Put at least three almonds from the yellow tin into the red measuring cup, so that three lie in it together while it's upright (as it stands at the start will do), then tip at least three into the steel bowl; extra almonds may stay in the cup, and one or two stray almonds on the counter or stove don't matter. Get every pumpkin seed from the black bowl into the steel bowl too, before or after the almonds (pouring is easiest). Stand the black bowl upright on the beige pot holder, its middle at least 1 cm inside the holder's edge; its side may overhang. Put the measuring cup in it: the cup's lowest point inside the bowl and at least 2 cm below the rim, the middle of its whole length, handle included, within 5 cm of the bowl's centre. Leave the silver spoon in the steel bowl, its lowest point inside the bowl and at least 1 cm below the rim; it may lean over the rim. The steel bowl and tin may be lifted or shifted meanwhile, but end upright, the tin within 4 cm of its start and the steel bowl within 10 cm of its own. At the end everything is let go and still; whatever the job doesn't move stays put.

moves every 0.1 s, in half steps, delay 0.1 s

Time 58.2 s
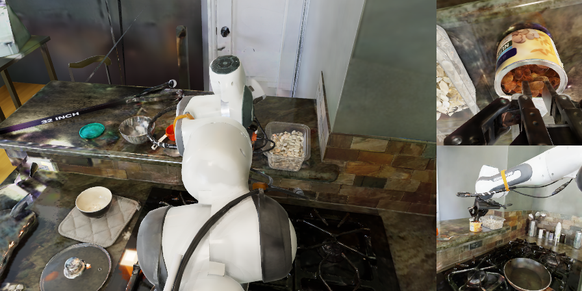C538 R519665474516588544406500535019e501604326

R398406528511490497490
R380424535511490497490
R373442540512490495490
R371462548514490496490
R372476555515490494490
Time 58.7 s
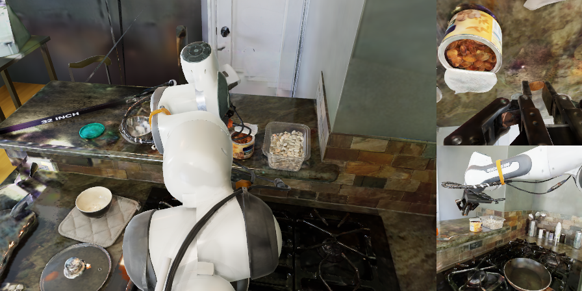C538 R500655479514585551404499528019e496606326

R374490558517490494490
R377500562519490495490
R391512556519490495490
R405516553519490495490
R427514544516492495490
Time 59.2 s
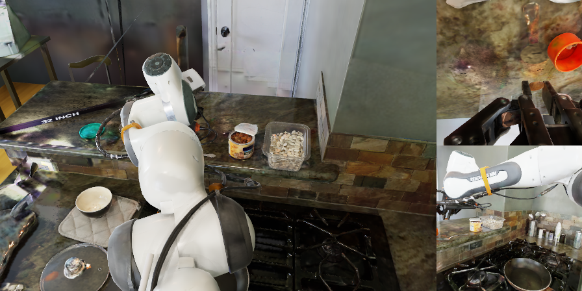C538 R476660487512580558402499522019e488614331

R443508537514494496490
R458498531514496496490
R464490528512498495490
R471482523511498497490
R475478520511498497490
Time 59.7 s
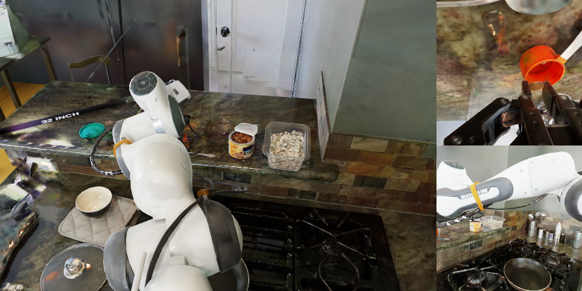C538 R467669491511577562402500518019e485620334

R484470516508498498490
R491466513508500498490
R494462511506500497490
R494462511506500497490
R494462511505500498490
R495462509
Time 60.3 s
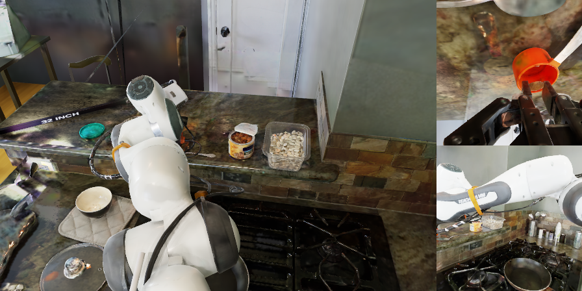C538 R465670492511576564401500517019e484622335

R496470507
R496482503
R500494500
hold
R503504499
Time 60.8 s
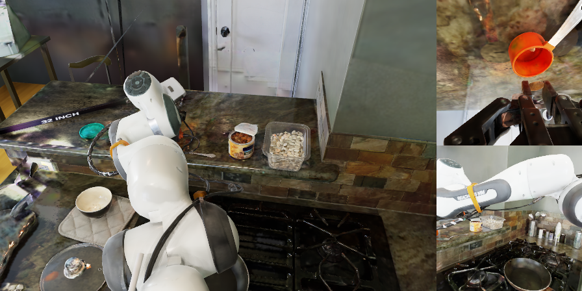C538 R463665494511574566401500517019e484623335

hold
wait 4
R501502498
R500506500
R501514503
R501522503
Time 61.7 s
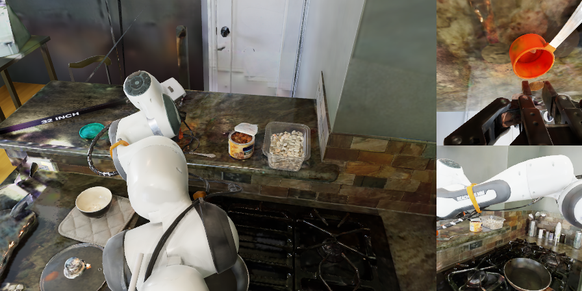C538 R464666494512575566402500517019e484624335

R502524505
R502520505
R502512505
R501504507
R499500506504498500514
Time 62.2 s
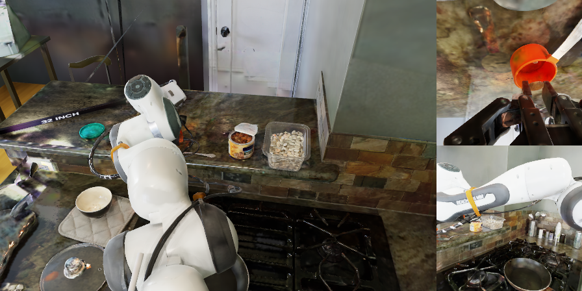C538 R464670493512576564402501518019e483625336

R499498506504498500511
R499496506504498500511
R500496504
R500494504
R499492502
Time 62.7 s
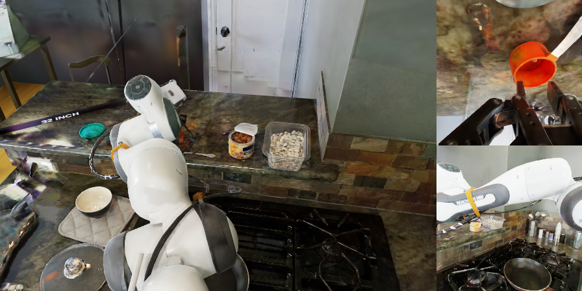C538 R464669494512575565402501517031e483625336

R497490501508490498493
R493484501512484495493
R493490496514478492494
R492494489513474489500
R494496483513472489500
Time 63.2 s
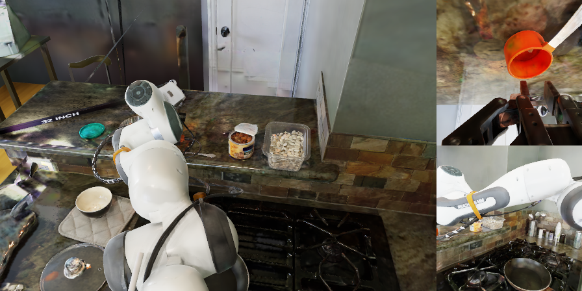C538 R462668497509569572401501512023e484624336

R494498478511472488500
R491500475512470486500
R488500473514470487500
R483502472520464484500
R480504471525460480500
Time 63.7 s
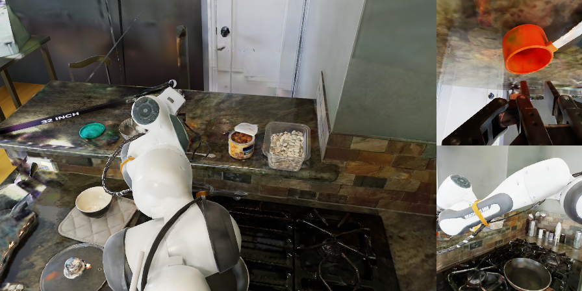C538 R460667498502559581400508497023e485621335

R480506471526460478500
R482508470526464478500
R486504472522468480500
R490500476522472480500
R492500482519478483500
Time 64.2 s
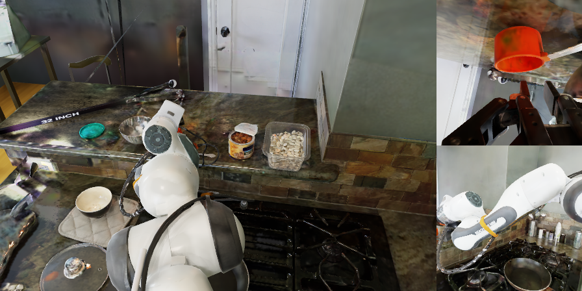C538 R457669496489544589405521478023e486621335

R494500485515482485500
R495500488509488489500
R494500490505492491500
R496498491503494495500
R499496490503496495500
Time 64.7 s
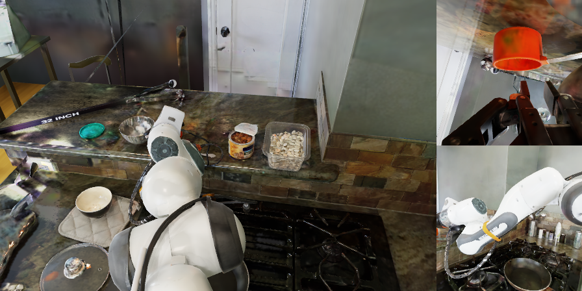C538 R456669495485538591408528473023e486622335

R500498491503496495500
R500498491
R501500494
R501498494
R500496496
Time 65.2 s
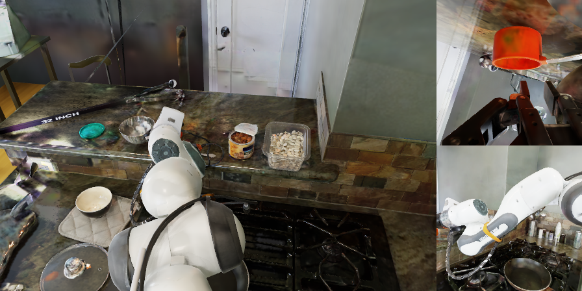C538 R455669494484537591409531471023e486622335

R502496496
R502496496
R502496496
hold
hold
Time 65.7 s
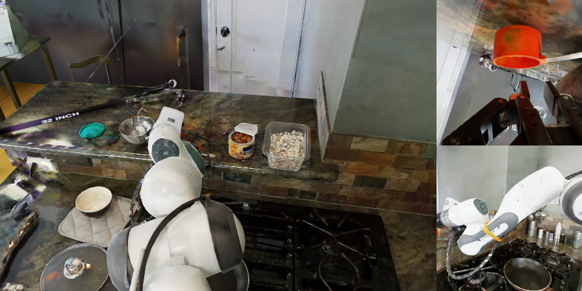C538 R456669494484537591409531471023e486621335

hold
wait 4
R501508503
R504514502
R504522502
R504528505
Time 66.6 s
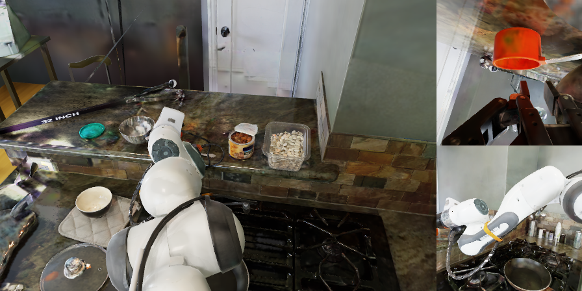C538 R456669493484538591409530472023e486621334

R503532506
R502536508
R501532510
R500528512
R499516511
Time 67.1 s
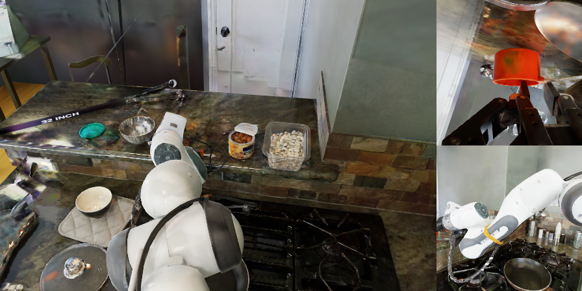C538 R457674493485539591409530472023e485622335

R496510511
R496506511
R496504511
R496504511
R496504511
R496504511
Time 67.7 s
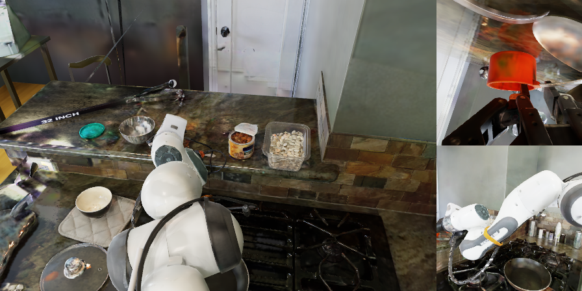C538 R458675493485539591409530472023e485623335

R497504510
R498502508
R500500504
R501498503
R502496501
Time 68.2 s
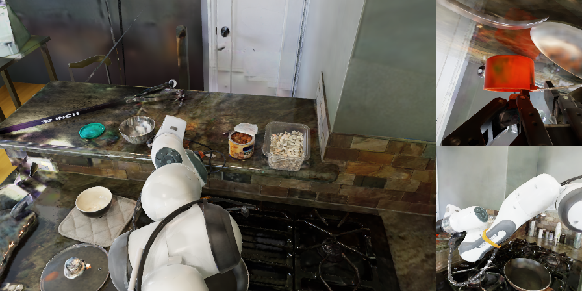C538 R457676494484538591409531471023e485625336

R503496499
hold
hold
hold
hold
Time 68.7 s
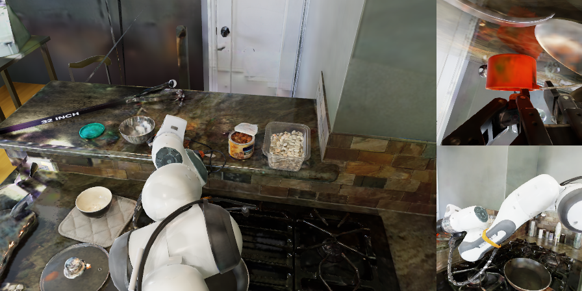C538 R457676495484537591409531472023e485625337

hold
R499500497499500502477
R499500497499500502477
R499500497499500502480
R499500497499500502490
R500502496497500501495
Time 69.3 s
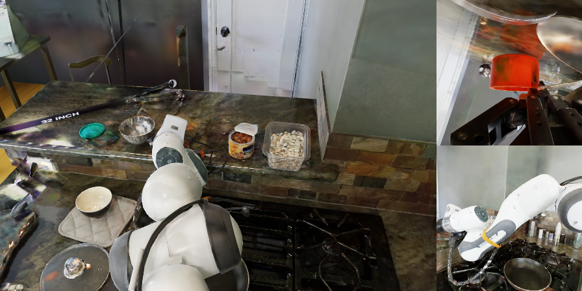C538 R457676495484537592409531472006e485625337

R500502496497500501495
R500502496497500501495
R500502496
R500502496
R500502496
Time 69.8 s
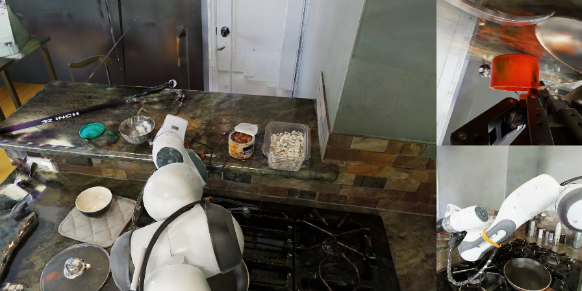C538 R457676495484537591409530472006e486625337

R502502496
R502502496
hold
hold
hold
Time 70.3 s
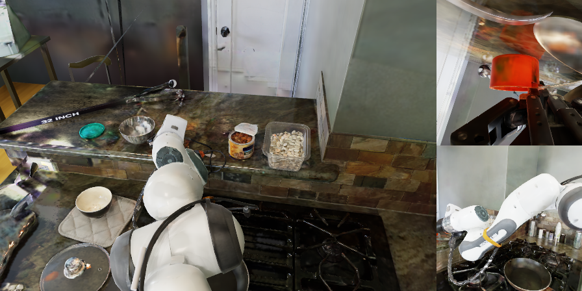C538 R457676494483538591409530471005e486624336

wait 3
R497496501
R496490503
R490470497500502500495
R486452492501502503495
R483426477500506509495
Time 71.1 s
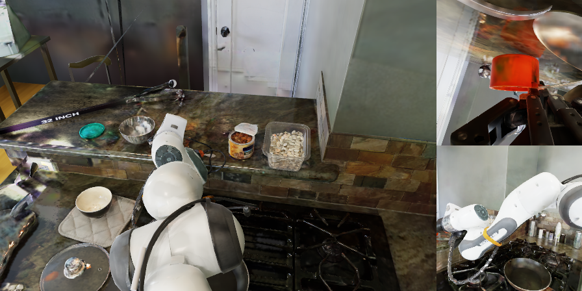C538 R457675494484538591409530471005e486624336

R480412462499510513495
R480404445498514517495
R479402434496518520495
R469416437495520522495
R458430443495520525495
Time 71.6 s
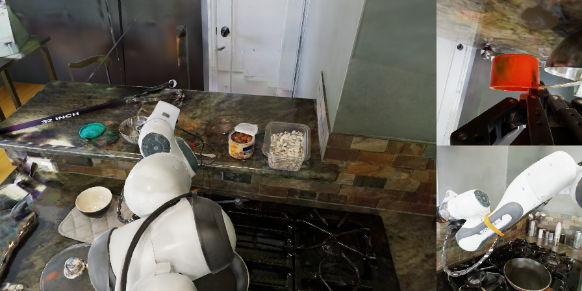C538 R452659488486537592405522477005e481613328

R441452465495520525495
R428468485498520524495
R422486514501518523495
R416494536504518523495
R421502559505516519495
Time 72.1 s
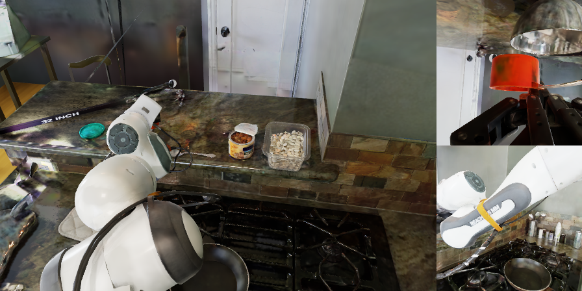C538 R441652481491541591401505488005e470608319

R424506575508514518495
R432504577510512515495
R437502573511510513495
R445498563511506509495
R449494554510504508495
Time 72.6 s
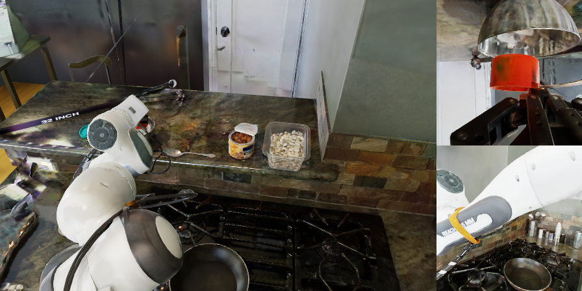C538 R432656489496542591400495498005e463619324

R459490541511500504495
R467486530510498503495
R474486522511498501495
R476486519508498502495
R475486516508498502495
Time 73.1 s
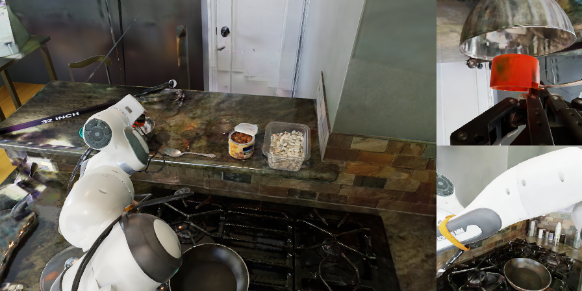C538 R429657493497541591400493500005e463627327

R476486514508498502495
R475486512507496499495
R479484509507496499495
R484484505
R492484502
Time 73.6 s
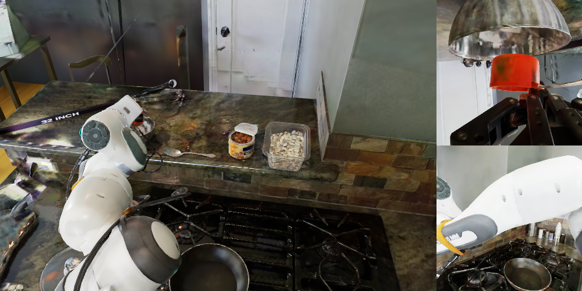C538 R427657494497539592400492500005e462630328

R499488502
R503492499
R503498499
hold
hold
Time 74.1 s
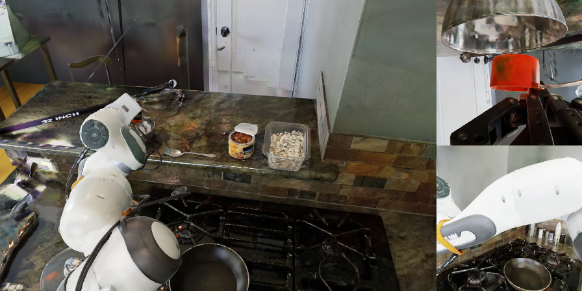C538 R426655495496537593400492499005e462631329

hold
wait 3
R504502497499502506495
R505502498497504514495
R507502499496510532495
R509502500495514550495
